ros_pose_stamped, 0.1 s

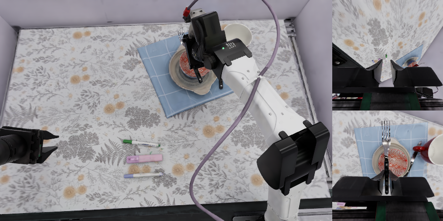R 528 -107 123, 62 17 -77, 27 -96 1, 14. L 260 299 173, 33 0 -94, 93 -15 33, 26. Camera 146 1 746, 32 -2 -95, -4 -100 0
right_pose: {position: {x: 0.5282, y: -0.1071, z: 0.1230}, orientation: {x: -0.931, y: -0.129, z: -0.338, w: 0.044}}
right_gripper: {position: 0.0140}
left_pose: {position: {x: 0.2597, y: 0.2987, z: 0.1734}, orientation: {x: 0.746, y: 0.644, z: 0.127, w: 0.108}}
left_gripper: {position: 0.0259}

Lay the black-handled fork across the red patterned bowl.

right_pose: {position: {x: 0.5313, y: -0.1101, z: 0.0992}, orientation: {x: -0.934, y: -0.129, z: -0.330, w: 0.043}}
right_gripper: {position: 0.0000}
left_gripper: {position: 0.0265}
